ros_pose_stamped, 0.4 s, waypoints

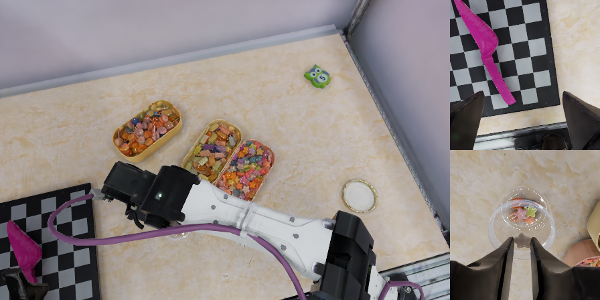R 277 85 95, 15 26 -95, 82 -57 -3, 18. L 200 349 197, 62 -11 -78, -16 -99 1, 85. Camera 152 0 740, 36 -10 -93, -24 -97 1
right_pose: {position: {x: 0.2775, y: 0.0849, z: 0.0951}, orientation: {x: -0.876, y: -0.457, z: -0.130, w: 0.082}}
right_gripper: {position: 0.0178}
left_pose: {position: {x: 0.2000, y: 0.3493, z: 0.1968}, orientation: {x: 0.941, y: -0.075, z: 0.330, w: 0.031}}
left_gripper: {position: 0.0850}

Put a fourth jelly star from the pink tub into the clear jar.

right_pose: {position: {x: 0.2780, y: 0.0835, z: 0.1026}, orientation: {x: -0.876, y: -0.456, z: -0.135, w: 0.075}}
right_gripper: {position: 0.0052}
left_pose: {position: {x: 0.1997, y: 0.3489, z: 0.1958}, orientation: {x: 0.939, y: -0.079, z: 0.333, w: 0.028}}
left_gripper: {position: 0.0857}
